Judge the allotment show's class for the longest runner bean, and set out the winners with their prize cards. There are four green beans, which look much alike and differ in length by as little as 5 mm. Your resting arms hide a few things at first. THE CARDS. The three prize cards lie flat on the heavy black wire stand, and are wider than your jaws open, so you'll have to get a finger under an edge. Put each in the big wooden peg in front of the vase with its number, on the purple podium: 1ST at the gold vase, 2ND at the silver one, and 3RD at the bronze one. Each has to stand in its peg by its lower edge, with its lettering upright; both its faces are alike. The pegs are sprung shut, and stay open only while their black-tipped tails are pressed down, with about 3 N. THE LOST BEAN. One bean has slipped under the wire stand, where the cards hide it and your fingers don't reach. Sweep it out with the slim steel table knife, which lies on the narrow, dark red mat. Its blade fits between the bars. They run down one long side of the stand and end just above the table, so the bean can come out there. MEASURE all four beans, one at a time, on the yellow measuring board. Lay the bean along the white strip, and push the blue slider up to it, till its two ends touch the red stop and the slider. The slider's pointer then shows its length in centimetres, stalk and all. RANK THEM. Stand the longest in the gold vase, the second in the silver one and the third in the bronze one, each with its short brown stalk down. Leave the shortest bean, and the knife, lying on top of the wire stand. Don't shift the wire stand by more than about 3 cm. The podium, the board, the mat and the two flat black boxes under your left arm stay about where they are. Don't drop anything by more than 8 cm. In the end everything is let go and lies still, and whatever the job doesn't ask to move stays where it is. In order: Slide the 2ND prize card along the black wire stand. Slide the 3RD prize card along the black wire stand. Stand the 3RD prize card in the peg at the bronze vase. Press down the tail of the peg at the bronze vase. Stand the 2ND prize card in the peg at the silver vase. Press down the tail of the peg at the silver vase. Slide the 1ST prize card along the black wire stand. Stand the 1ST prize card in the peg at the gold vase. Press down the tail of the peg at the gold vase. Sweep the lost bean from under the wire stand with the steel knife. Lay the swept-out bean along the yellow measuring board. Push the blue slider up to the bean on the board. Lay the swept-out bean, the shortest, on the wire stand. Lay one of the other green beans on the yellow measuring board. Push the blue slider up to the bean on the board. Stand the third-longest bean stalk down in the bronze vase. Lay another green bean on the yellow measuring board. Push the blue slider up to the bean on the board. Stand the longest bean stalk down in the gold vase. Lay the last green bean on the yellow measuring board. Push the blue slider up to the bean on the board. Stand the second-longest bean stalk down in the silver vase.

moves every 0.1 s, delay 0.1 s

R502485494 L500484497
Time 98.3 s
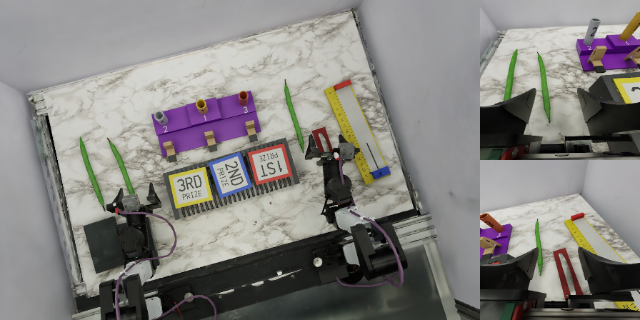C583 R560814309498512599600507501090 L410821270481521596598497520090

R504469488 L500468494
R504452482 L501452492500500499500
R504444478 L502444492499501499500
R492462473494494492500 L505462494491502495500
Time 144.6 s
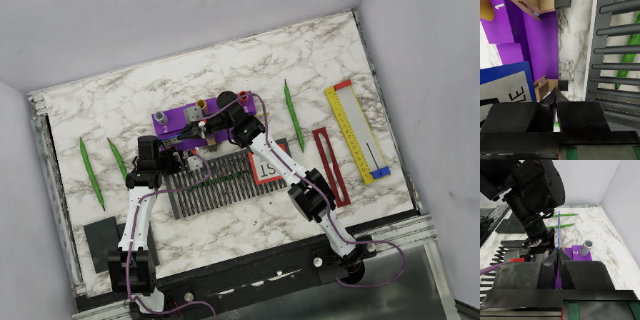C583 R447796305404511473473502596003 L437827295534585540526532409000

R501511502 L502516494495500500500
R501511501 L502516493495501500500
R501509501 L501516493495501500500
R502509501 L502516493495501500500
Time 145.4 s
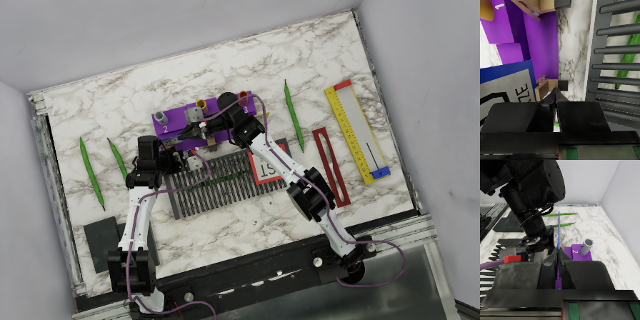C583 R447798305404511473473501596003 L437827295534585540526532409000

L502516494495501500500
L502516494495501500500
L502516493495501500500
L502516493495501500500
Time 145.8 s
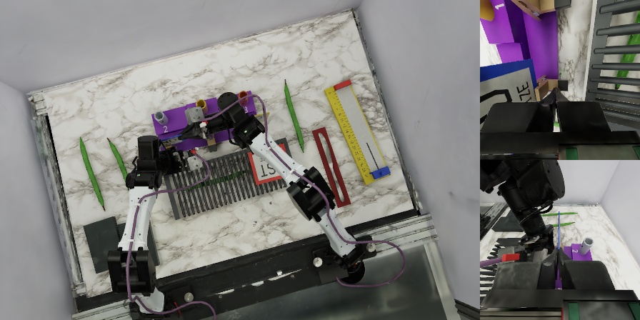C583 R447799305404510474474501596003 L437827295534585540526532409000

L502516494495501500500
R499503500 L502516494495501500500
R499507501 L502516494495501500500
R499507501 L502516493495501500500
R499507501 L502515494495501500500
R499505500 L499507492495501500500
R500504500 L496498490495501500500
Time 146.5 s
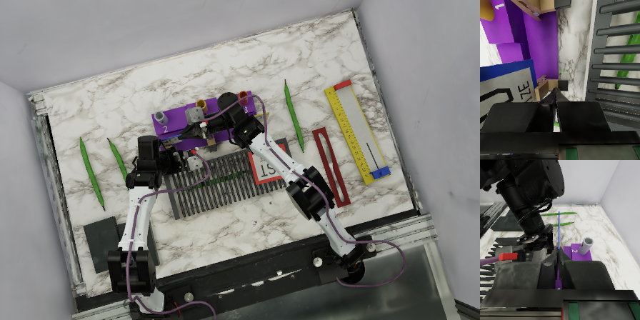C583 R447800305404510474474500596003 L437827295534585540526532409000

R500504500 L494490488494501500500
R500504500 L491481486494501500500
R500504500 L492481487495500499500
R500504500 L494485488496500499500
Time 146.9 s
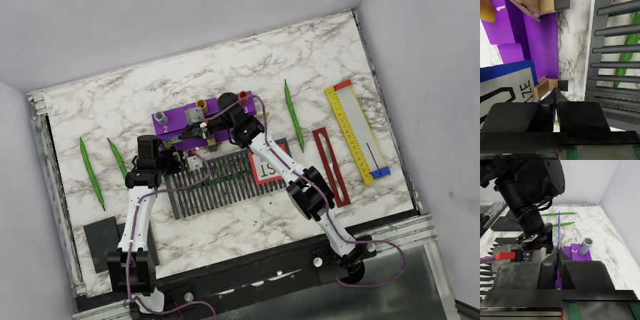C583 R447800305404510474474500596003 L437826295534586539525532409000

R500504500499500499533 L494485493
R500504500499500499533 L494484494
R500503500499500499527 L494484494
R500503500 L494484494
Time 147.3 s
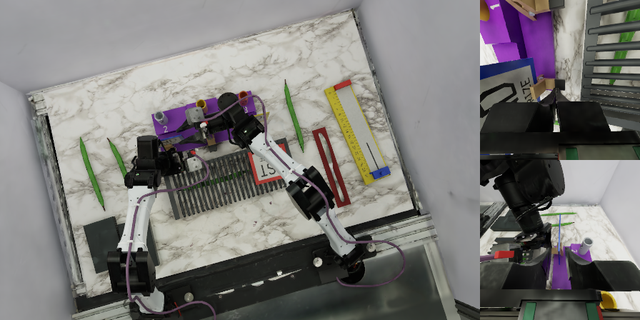C583 R447800305404510474473500596033 L437826293534587536525529408000

R500503500 L495485495
R500503500 L497483503
R500503500 L500482508505501500500
R500503500 L501486509505501500500
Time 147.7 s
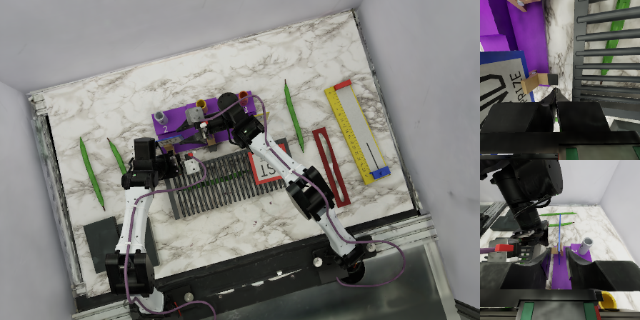C583 R447800305404510474473500596034 L435825289534588532526524406000

R500503500 L501493507503501500500
R504490501 L501500503
R508478501 L501503502
R511464502 L501504501
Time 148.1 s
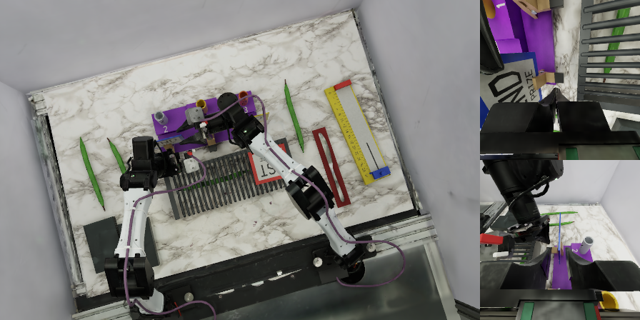C583 R447801305404511473473501596034 L435822291534587535525527407000

R514451504 L501504501
R518439502504501501500 L501503501
R520427498507500502500 L501503501
R530424483512501497500 L501503501
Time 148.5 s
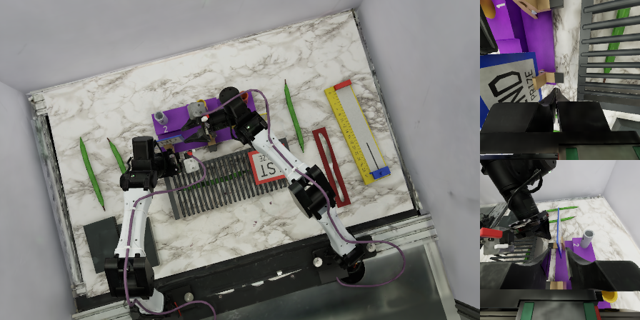C583 R451801307405515474475509596034 L435822291534587535525527407000

R540422471518502492500 L501503501
R552429461522504487500 L500503501
R559445456524506481500 L500503501
R564473455524508475540 L495491497
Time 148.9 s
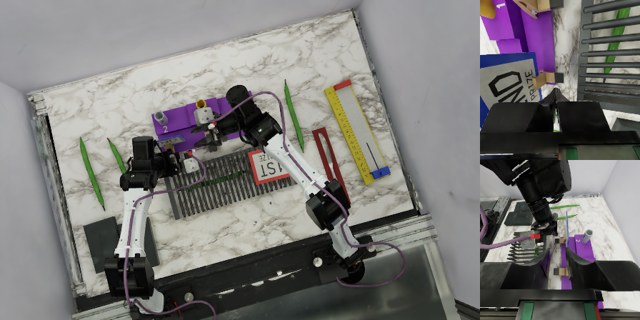C583 R459789302406524476476504597034 L435822291534587535525527407000

R566496456524509470540 L491478493
R567515458524510466540 L486466489
R565520458525509464517 L482456483
R564519462527509465512 L488450475504502501540
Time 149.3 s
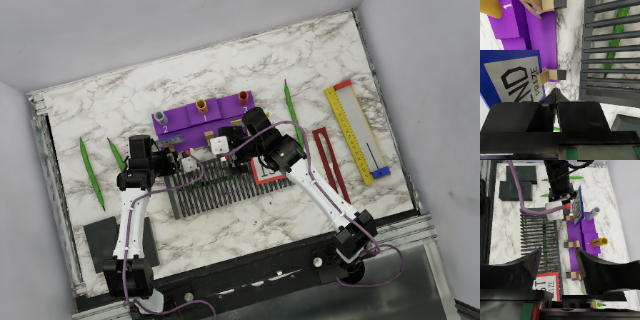C583 R480787288417555490482490598082 L433818292534587535525528407000

R566517467529510465500 L498447467509505501540
R567516471530511466500 L518455458517510502539
R567514474530511467500 L531467451522513502509
R567513477530512467500 L540477452527515503505
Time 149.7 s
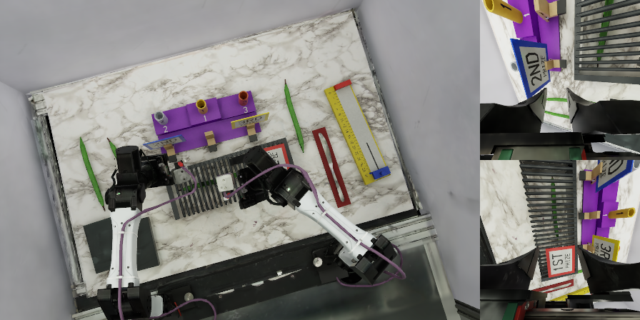C583 R498797274443582507480477595089 L432803283534583544522538410043

R568513479530513468500 L547477461532517503500
R558517490528513472500 L547474468535516503500
R549520500525513478500 L544472471537515503500
R530520517520512487500 L538474475534513503500
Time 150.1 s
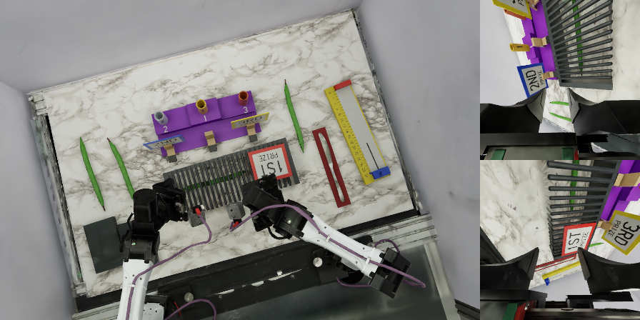C583 R515807264474593527471466589089 L447797266543570557506561421045

R514519527516509496500 L531476479531510503500
R496517534513507503500 L515484492522504503500
R489520536511505505500 L504493500513499503500
R489509530510503506500 L495499506507496503500
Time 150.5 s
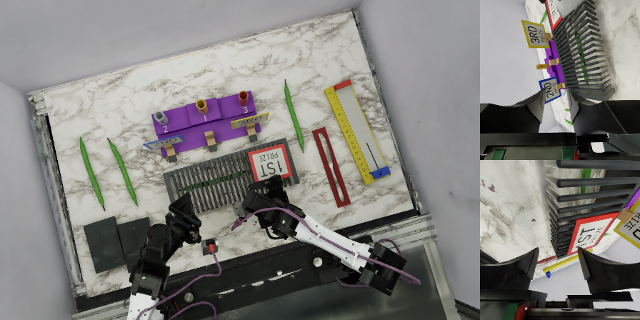C583 R522818267488593535471462588089 L458790258552553567496580440045

R490498522510502506500 L494505505503496503500
R492490514509501506500 L495507503502496503500
R495490509507501505500 L495508502501497502500
R497491507506501504500 L496508501501497502500
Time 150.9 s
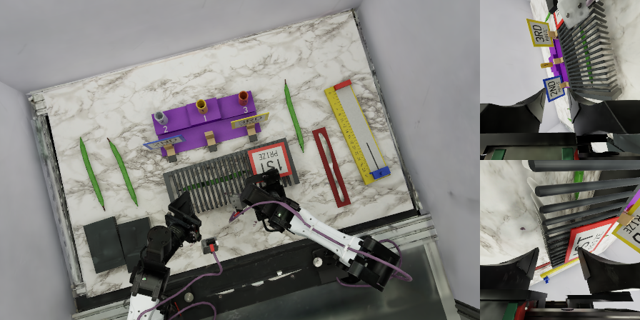C583 R520821272486591539473459587089 L457789259550551570496582444045

R498491507506501504500 L497504501
R499491506505501503500 L498501501
R499490506505501503500
R499490504504501503500
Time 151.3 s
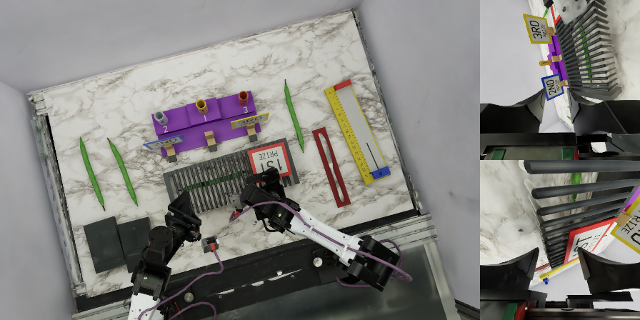C583 R519822272485590541473457586089 L456791259548551572496583444045

R500491503503501502500
R500495501
hold
hold
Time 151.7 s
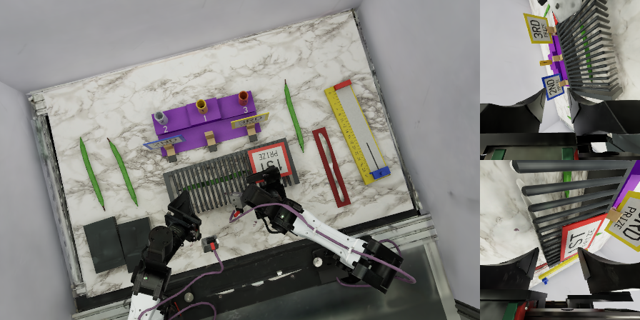C583 R519819274483588544475453585089 L456791260548551572496583444045

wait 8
R500507500
R500512500499501500500
R500517501
R500521501
R500517501
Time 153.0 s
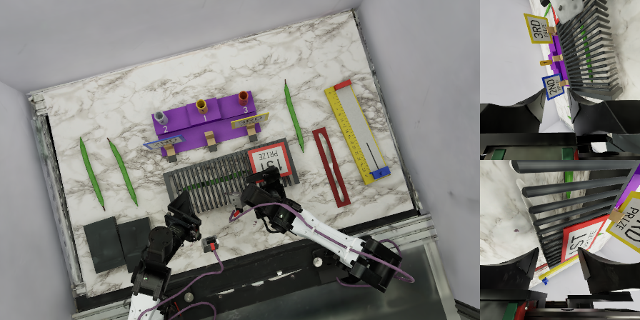C583 R519821274484588544475453585089 L456791260548550572496583445045

R499511502
R499508501
R500508500
R503508492
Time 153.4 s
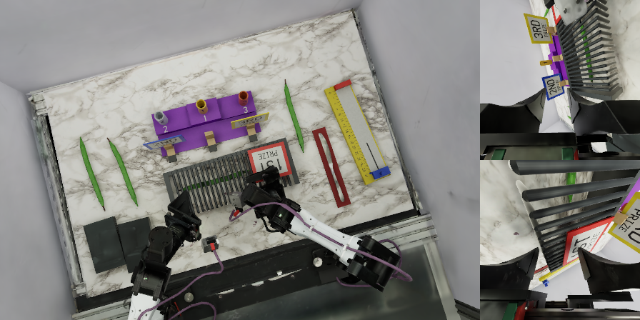C583 R519823274484588544475453585089 L456791260548550572496583445045

R505508483
R508508475
R512507468497501500500
R513507464496501500500
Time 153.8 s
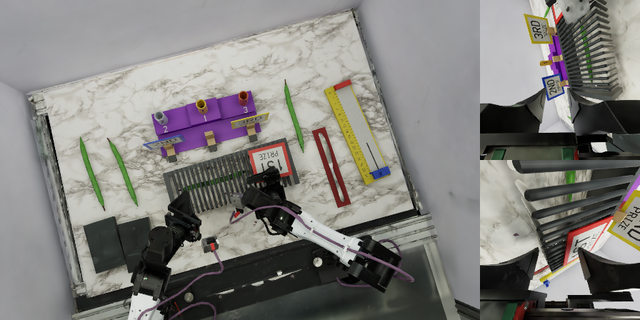C583 R519823274484587547476450583089 L456791259548550572496583445045

R513506462495501500500
R514507462495501499500
R515507462495501498500
R516507463495501498500
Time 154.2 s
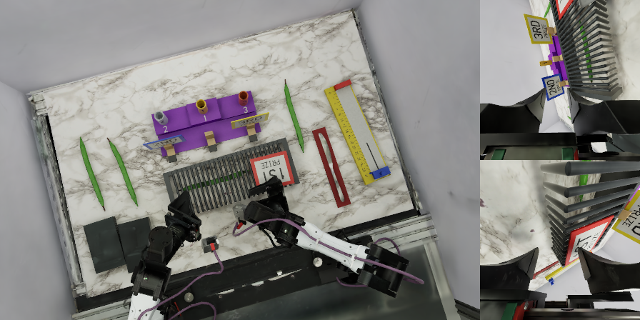C583 R521823264482586548476449583089 L456791259548550572496583444045

R517507463495501498500
R515507472495502498500
R513506480495502498500
R511490487495502497500
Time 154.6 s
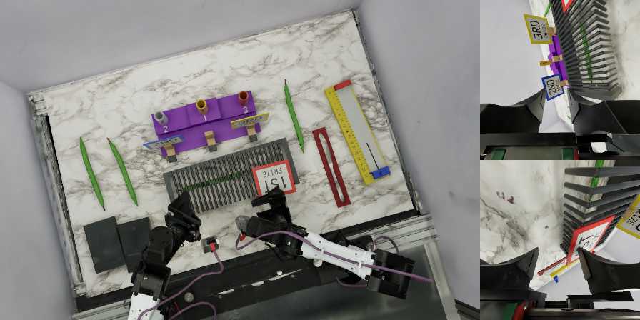C583 R523823257481586547476449583090 L456791259548551572496583444045

R510473489495501497500
R511453499495500499460
R507436512496499503460
R510442535495496506460 L519503498502501500500
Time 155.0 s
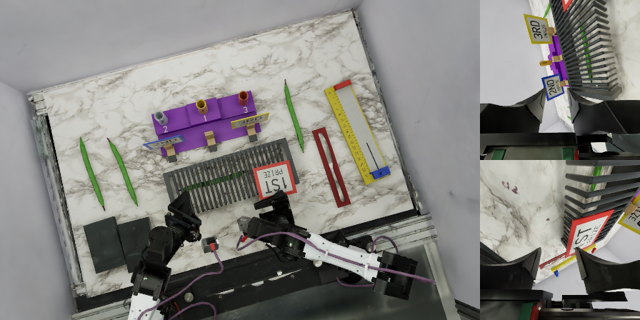C583 R525819256485588545475453585078 L456791259548551572496583444045

R518456553494493505460 L538506496505503500500
R520472562492489504460 L561510494509503500500
R514476562492484505470 L569508498513500500500
R504475562492480508490 L572505503516497499500
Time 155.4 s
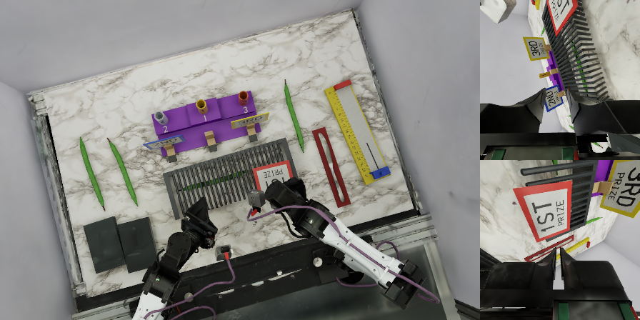C583 R531803272480588544485453587010 L468795255554551567489583445045

R499475563492479510500 L571501507518494497500
R499475562492479511500 L571496509520493495500
R499475561492480512500 L572493509521493493500
R498478551493481511500 L575489509521494492500
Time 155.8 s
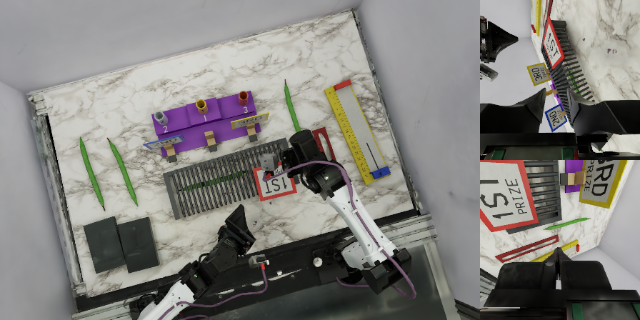C583 R537795299470589535481459589000 L497806249558549566477587455045

R497481542493482511500 L579481510522495489500
R493488518494485508500 L564482516521495487500
R490493501495488506500 L546490519519495487500
R489497489496491505500 L521503523516495489500
